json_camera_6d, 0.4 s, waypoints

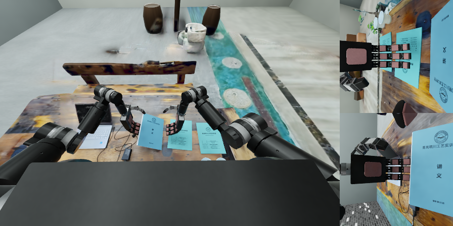R -44 29 855, -40 -34 85, -38 91 18, 117, tips -37 85 166, 68 207 223, 65 234 199, 63 254 167. L -200 38 868, 34 -36 87, -27 -92 -28, 117, tips -32 -92 164, 57 -216 209, 52 -241 183, 50 -260 151. Base. Camera 963, 0 -55 -84
{"right": {"position": [-0.044, 0.029, 0.855], "rotation": [0.836, 0.248, 0.490, -0.375, 0.909, 0.182], "gripper": 0.117, "thumb": [-0.037, 0.085, 0.166], "index": [0.068, 0.207, 0.223], "middle": [0.065, 0.234, 0.199], "ring": [0.063, 0.254, 0.167]}, "left": {"position": [-0.200, 0.038, 0.868], "rotation": [-0.904, 0.136, 0.406, -0.265, -0.922, -0.283], "gripper": 0.117, "thumb": [-0.032, -0.092, 0.164], "index": [0.057, -0.216, 0.209], "middle": [0.052, -0.241, 0.183], "ring": [0.050, -0.260, 0.151]}, "base": [0.000, 0.000, 0.000]}

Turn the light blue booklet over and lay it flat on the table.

{"right": {"position": [-0.041, 0.035, 0.862], "rotation": [0.848, 0.238, 0.473, -0.361, 0.913, 0.188], "gripper": 0.117, "thumb": [-0.037, 0.085, 0.166], "index": [0.068, 0.207, 0.223], "middle": [0.065, 0.234, 0.199], "ring": [0.063, 0.254, 0.167]}, "left": {"position": [-0.198, 0.050, 0.886], "rotation": [-0.936, 0.094, 0.338, -0.201, -0.933, -0.298], "gripper": 0.117, "thumb": [-0.032, -0.092, 0.164], "index": [0.057, -0.215, 0.209], "middle": [0.052, -0.241, 0.183], "ring": [0.050, -0.260, 0.152]}, "base": [0.000, 0.000, 0.000]}
